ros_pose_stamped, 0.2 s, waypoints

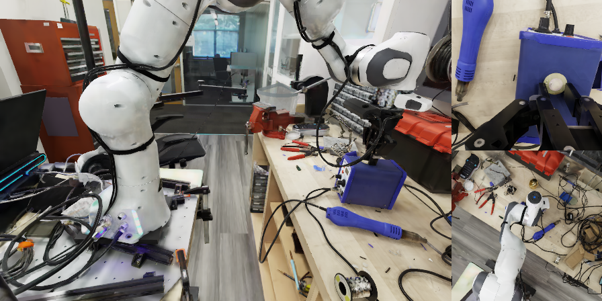R 676 117 153, 0 -2 -100, 10 99 -2, 26. Camera 209 -479 465, 2 90 -44, 100 -1 3
pose: {position: {x: 0.6763, y: 0.1167, z: 0.1525}, orientation: {x: 0.052, y: 0.999, z: -0.011, w: 0.002}}
gripper: {position: 0.0259}

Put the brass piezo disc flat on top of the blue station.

pose: {position: {x: 0.6778, y: 0.1178, z: 0.1545}, orientation: {x: 0.044, y: 0.999, z: -0.001, w: 0.000}}
gripper: {position: 0.0000}
